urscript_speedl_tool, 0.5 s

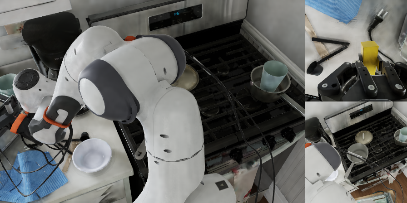R -394 903 660, -15 96 23, -89 -23 39, 32. Camera 969, -1 76 66, 100 1 0

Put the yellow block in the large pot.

speedl(in_tool([0.000, -0.001, 0.000, 0.00, 0.00, 0.00]), a=5)
rq_move(255)
